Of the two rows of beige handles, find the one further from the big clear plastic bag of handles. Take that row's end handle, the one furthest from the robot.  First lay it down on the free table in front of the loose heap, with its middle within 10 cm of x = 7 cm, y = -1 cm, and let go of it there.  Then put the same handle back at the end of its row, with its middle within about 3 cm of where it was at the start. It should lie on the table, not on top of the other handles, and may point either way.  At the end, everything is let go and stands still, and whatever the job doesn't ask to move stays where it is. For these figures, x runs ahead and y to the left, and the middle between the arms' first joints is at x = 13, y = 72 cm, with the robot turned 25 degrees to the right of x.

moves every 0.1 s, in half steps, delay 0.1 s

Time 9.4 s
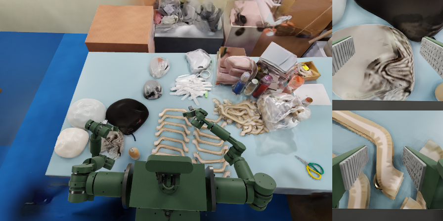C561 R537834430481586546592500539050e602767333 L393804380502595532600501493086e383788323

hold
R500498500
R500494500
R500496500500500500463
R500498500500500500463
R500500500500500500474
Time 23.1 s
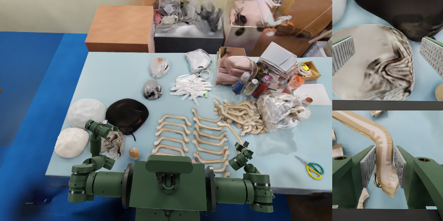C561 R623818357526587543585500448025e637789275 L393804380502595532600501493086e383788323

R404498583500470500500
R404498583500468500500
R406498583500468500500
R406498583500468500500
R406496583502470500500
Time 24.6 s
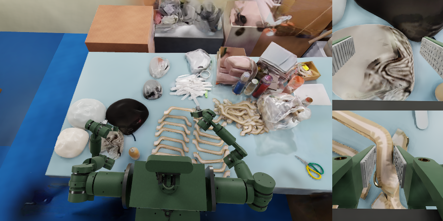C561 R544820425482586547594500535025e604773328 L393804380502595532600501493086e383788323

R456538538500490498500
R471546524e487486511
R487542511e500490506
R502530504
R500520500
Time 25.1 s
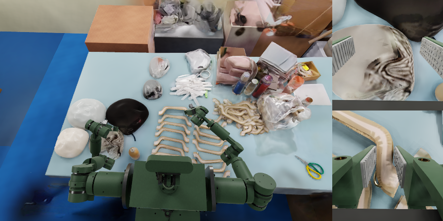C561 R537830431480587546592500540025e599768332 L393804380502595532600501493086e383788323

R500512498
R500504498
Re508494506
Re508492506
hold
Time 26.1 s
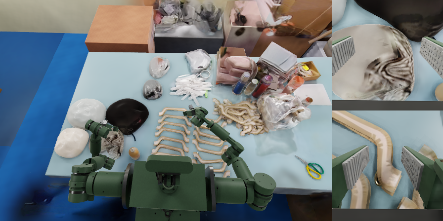C561 R537831431480587546592500540048e600768332 L393804380502595532600501493086e383788323

hold
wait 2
R500490500
R500480500
R506462492
R509446481
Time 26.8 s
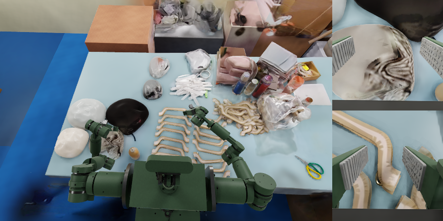C561 R537827430481587546592500540050e601767333 L393804380502595532600501493086e383788323

R509442479
R509442478
R507456484e520486507
R503470490e514488507
R504484496
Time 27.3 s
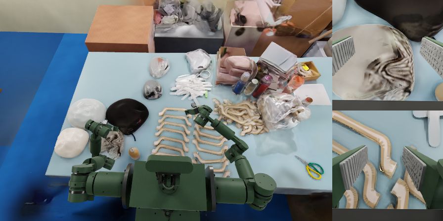C561 R539814425480587546592500540050e605765334 L393804380502595532600501493086e383788323

R500496500
hold
hold
hold
hold
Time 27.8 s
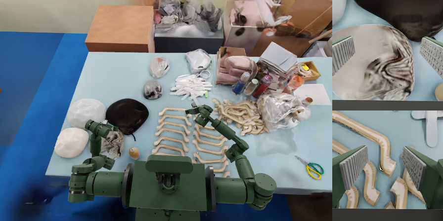C561 R539813425480587546592500540050e606764334 L393804380502595532600501493086e383788323

hold
hold
hold
hold
hold
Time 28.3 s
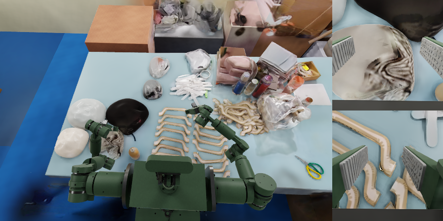C561 R539813425480587546592500540050e606764334 L393804380502595532600501493086e383788323

hold
hold
hold
hold
hold
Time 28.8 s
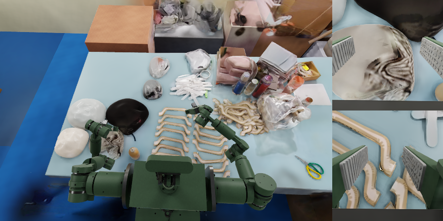C561 R539813425480587546592500540050e606764334 L393804380502595532600501493086e383788323

done
